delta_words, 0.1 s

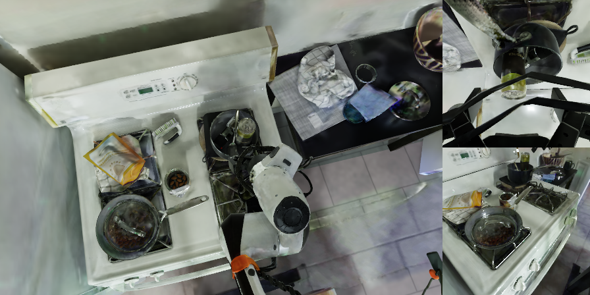R 88 828 217, -12 81 58, -98 -2 -17, 88. Camera 1062, 0 96 27, 100 0 0

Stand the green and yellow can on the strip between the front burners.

R left 2 down 5 away 34 tipaway 1 ccw 1 tipright 1
